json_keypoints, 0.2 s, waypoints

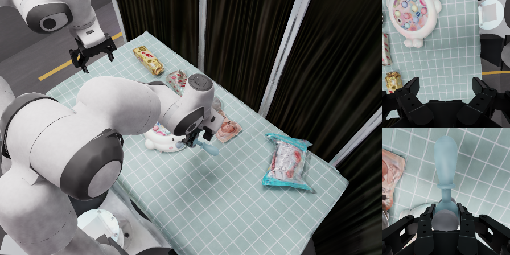R 486 -89 120, -3 6 -100, -91 -41 1, 34. L 330 249 313, 2 2 -100, -100 2 -2, 85. Camera 166 -527 1068, 31 43 -85, 81 -58 0
{"right": {"points": [489.9, -95.8, 240.2, 510.5, -77.6, 120.3, 461.3, -100.0, 120.6]}, "left": {"points": [328.4, 246.2, 433.2, 277.9, 249.5, 312.4, 382.8, 247.6, 314.0]}}

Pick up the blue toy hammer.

{"right": {"points": [490.6, -145.4, 205.8, 491.6, -123.6, 87.4, 473.4, -131.9, 87.4]}}
